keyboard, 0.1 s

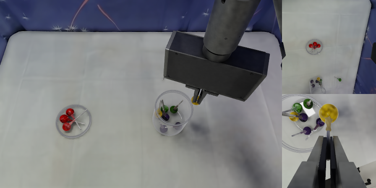R 137 411 198, 9 100 -3, 93 -9 -37, 3. L -361 185 166, 1 96 28, -3 -28 96, 80. Camera 601, 3 89 45, 100 -3 0

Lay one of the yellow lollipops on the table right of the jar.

R> d20 f15 w2 i3 q1 x1
